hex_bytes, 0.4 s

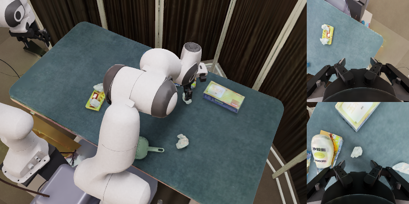R 170 1093 758, 1 100 0, 19 0 -98, 85. L -547 897 890, -1 100 0, -100 -1 0, 84. Camera 1179, 1 84 54, 100 -1 0

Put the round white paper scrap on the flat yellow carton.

86E82384F81F7F2821005800800800800800800011
